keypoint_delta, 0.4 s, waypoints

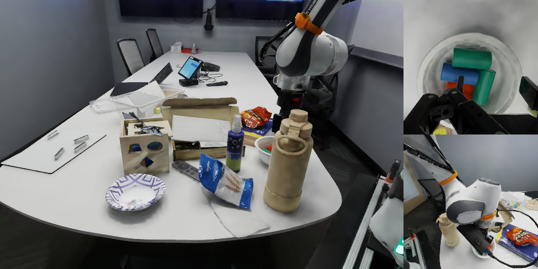R 276 348 702, -2 100 -8, -67 -7 -74, 69. Camera 448, 1 43 90, 100 -2 0

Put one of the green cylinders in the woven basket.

R512512499514496513498506516
